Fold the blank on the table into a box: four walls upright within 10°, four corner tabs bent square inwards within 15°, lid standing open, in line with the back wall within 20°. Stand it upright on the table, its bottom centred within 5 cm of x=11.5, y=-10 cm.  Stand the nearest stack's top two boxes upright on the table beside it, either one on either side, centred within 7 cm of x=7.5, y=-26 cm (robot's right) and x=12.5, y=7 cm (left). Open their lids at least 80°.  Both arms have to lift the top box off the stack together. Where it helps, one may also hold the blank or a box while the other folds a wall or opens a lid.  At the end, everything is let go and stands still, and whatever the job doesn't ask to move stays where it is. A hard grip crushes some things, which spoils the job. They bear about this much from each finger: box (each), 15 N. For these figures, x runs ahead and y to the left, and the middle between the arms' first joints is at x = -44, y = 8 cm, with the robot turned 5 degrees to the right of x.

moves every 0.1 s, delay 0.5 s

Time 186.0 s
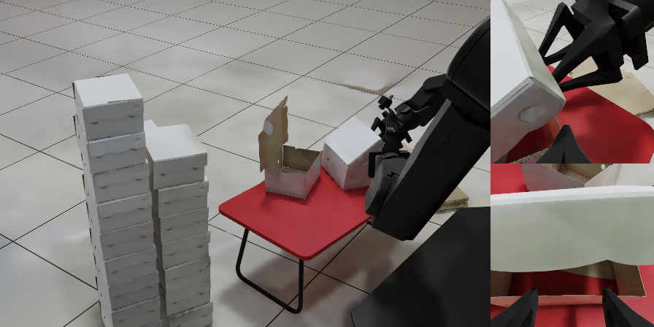C529 R582702627419553474470501595050e670630608 L589701609507532594600500493000e564659495

R491498501 Le495496503
R494502500 Le494496504
R499505502
R500507502 L497502497
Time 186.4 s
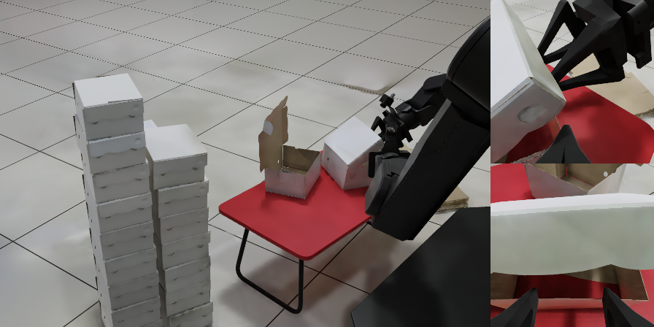C529 R582701626418551472469502595050e670630608 L589701609507532594600500493000e564659495

R501508501 L494502498
R502509501 L493499499500498500500
R503509500 L490498499
R503510500 L490497500
